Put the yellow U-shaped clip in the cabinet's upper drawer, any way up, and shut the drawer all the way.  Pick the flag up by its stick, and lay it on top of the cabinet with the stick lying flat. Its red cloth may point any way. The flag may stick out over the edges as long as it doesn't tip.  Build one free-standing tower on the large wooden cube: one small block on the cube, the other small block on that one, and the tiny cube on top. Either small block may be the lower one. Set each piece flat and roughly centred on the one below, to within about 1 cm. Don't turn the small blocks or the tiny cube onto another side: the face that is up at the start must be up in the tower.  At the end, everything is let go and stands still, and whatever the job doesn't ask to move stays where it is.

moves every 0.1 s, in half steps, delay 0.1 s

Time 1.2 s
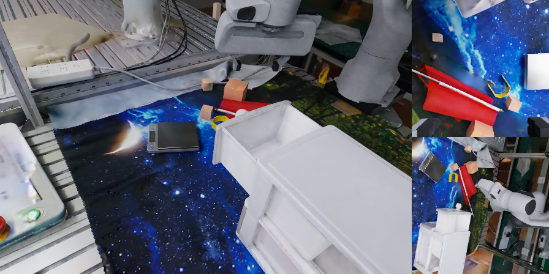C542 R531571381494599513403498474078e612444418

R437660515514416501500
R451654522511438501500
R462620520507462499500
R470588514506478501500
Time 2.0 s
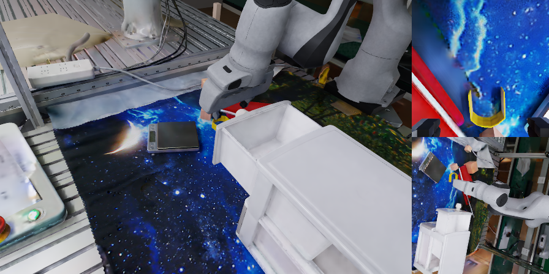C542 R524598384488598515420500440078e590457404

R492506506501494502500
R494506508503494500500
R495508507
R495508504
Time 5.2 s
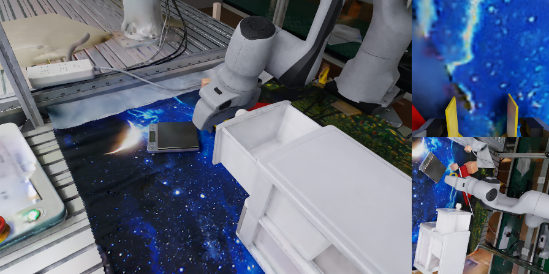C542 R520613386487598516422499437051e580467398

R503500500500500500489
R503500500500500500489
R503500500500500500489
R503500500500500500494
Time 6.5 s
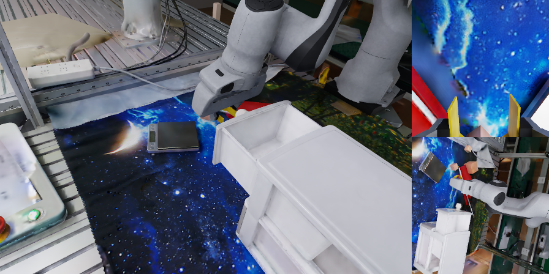C542 R520593380488598514420498440050e592456406

R553314451487504487500
R554332440487502487500
R554372417487502487500
R550406400487500487500
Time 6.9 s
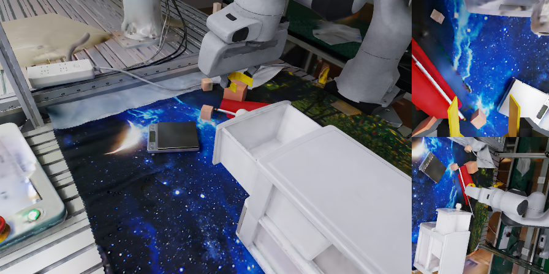C542 R525566371491599508418498443050e607445414

R543434369486500486500
R539450345487502485500
R536458332489504486500
R532466327490504485500
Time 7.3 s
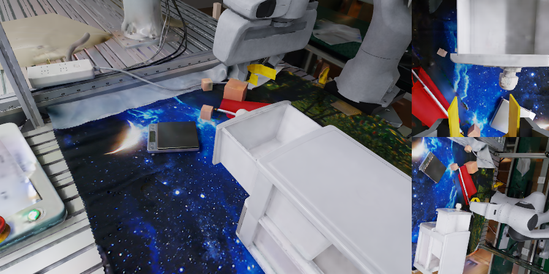C542 R531556352494600503417496444050e613444414

R525488350493504488500
R517510375496502488500
R509530416496502488500
R504540445498502488500
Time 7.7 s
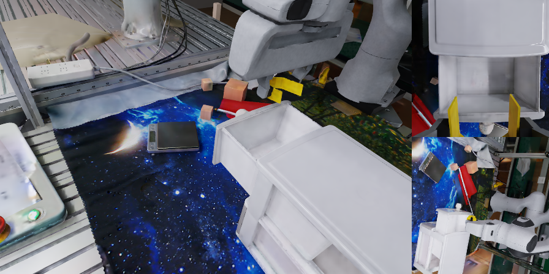C542 R534554333495600500417496445050e610446409

R502532467498502488500
R502518477498500491500
R504506479496500493500
R505500481495500494500
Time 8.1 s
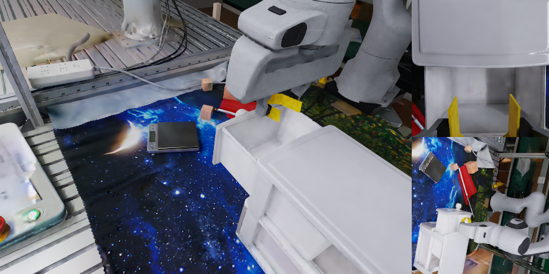C542 R534558332497600501416498445050e607448406

R506498482495500494500
R506500482495500494500
R506500485496500495500
R504502489
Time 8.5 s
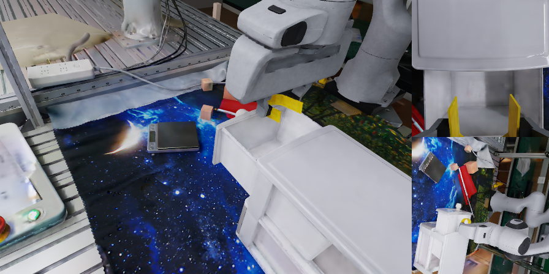C542 R534557330498600499416498446050e607448405

R503504495
R502502499
hold
hold
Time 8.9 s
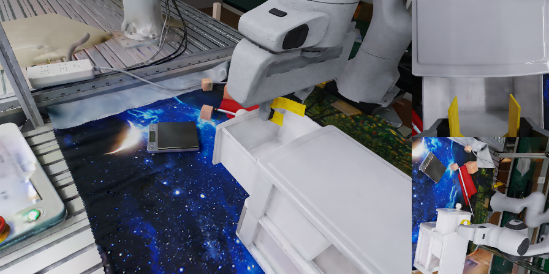C542 R535558329499600499416499446050e606448405

hold
hold
hold
hold
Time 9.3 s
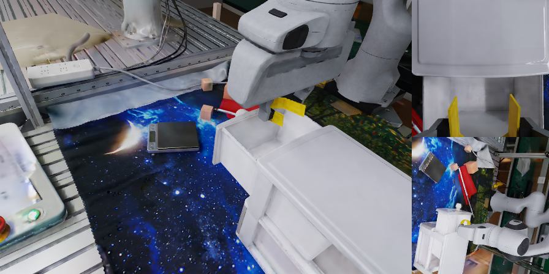C542 R535558329500600499416499446050e606449404

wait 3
R498510504
R498522504
R497550505
R497578505
R495590504
R495592504
R495574504
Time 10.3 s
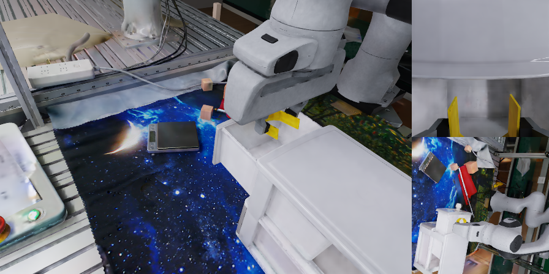C542 R535568330502600499416501446050e602451402

R495558504
R495540504
R495528504499498506500
R495518504499498506500
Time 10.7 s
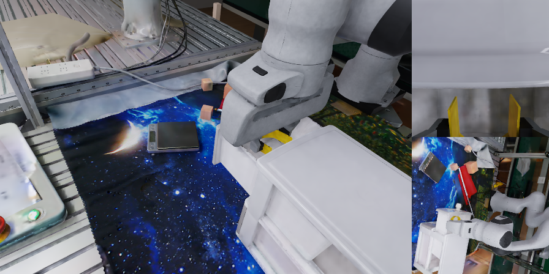C542 R535576330503600499416502446050e599454399

R495510504501498507500
R495508504501498507500
R495506504501498507500
R495506504501498507500
R495506504501498507500
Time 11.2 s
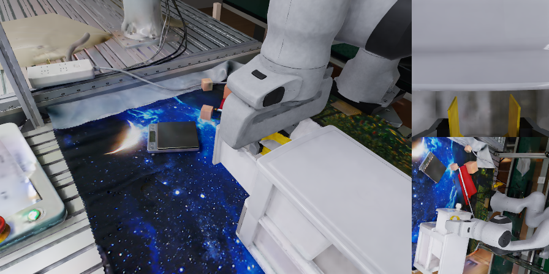C542 R535576330502600499416501446050e598454399

R497508503
R500508503
R504506502
R503502500
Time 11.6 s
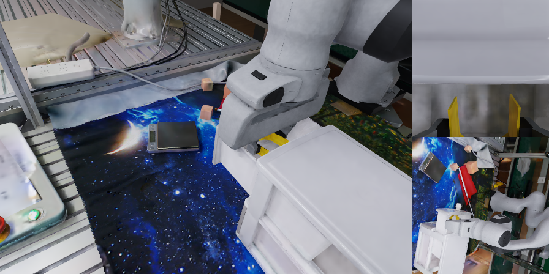C542 R534577330500600499417500445050e598454399

hold
R502496499
hold
hold
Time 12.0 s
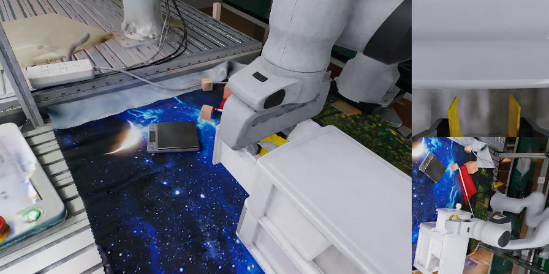C542 R534577330500600499416499445050e598454399

hold
hold
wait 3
R500496500500500500517
R500496500500500500517
